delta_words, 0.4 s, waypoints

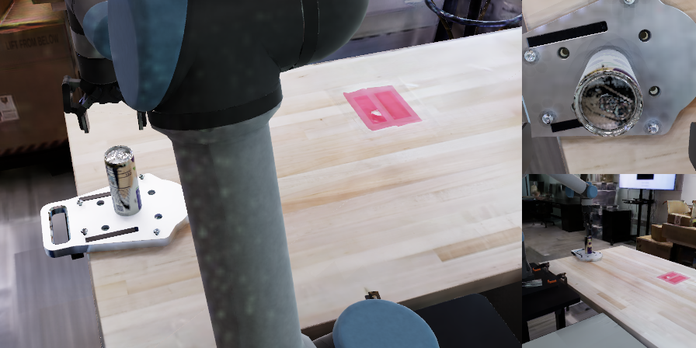R -247 670 883, 0 100 0, 99 0 10, 85. Camera 890, 0 66 75, 100 -1 0

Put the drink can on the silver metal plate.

done
